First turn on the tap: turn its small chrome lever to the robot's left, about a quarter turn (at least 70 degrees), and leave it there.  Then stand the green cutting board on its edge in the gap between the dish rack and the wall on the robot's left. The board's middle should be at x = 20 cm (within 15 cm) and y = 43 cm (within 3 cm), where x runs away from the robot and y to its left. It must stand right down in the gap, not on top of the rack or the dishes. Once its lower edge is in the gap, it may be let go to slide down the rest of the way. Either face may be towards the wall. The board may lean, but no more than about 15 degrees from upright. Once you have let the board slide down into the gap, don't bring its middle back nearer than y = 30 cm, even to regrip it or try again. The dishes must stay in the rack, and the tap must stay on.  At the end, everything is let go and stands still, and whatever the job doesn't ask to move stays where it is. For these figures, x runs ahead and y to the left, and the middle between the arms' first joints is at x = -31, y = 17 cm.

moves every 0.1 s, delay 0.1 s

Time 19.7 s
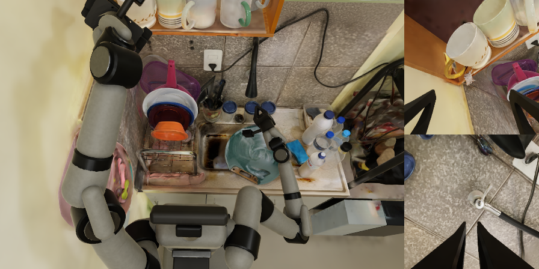C561 R566728411478514597443418498015e588738280 L456594382496545589576560473089e452622274

R512523471495499505500
R513521473496500506513
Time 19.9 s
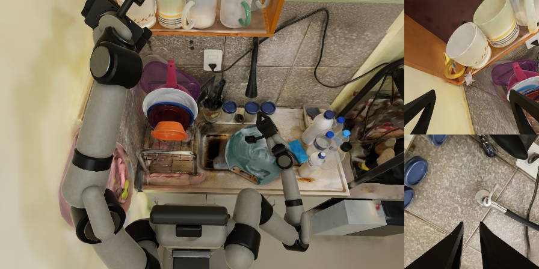C561 R569732406477516596446416501020e587739274 L456594382496545589576560473089e452622274

R515521474496501507513
R516521474496501507507
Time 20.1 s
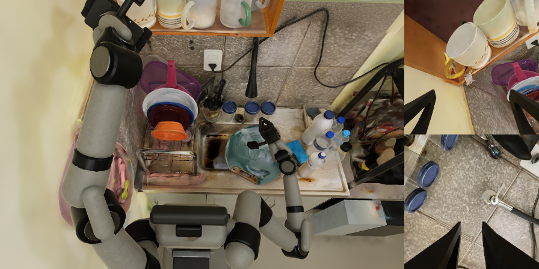C561 R572737400477517596449414503029e586740268 L456594382496545589576560473089e452622274

R517521475496501507513
R518522477496501507513
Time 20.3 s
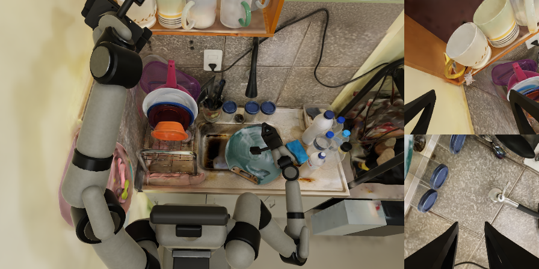C561 R575740395477519595453412506035e584742263 L456594382496545589576560473089e452622274

R520522477496502507507
R521522477496502507513
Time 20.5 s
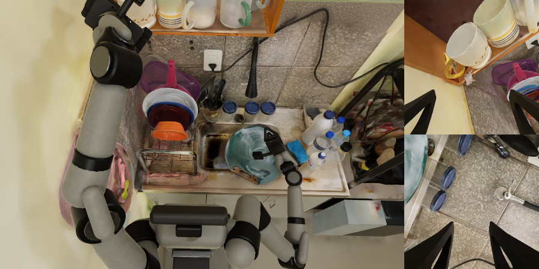C561 R579745390477520595457410508044e582742259 L456594382496545589576560473089e452622274

R520522477496501507513
R520522478496501506507
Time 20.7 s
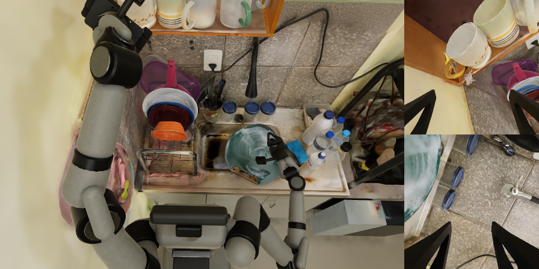C561 R584751385477522595462408512056e580743255 L456594382496545589576560473089e452622274

R519521478495500506505
R519521477494499505500e493503492
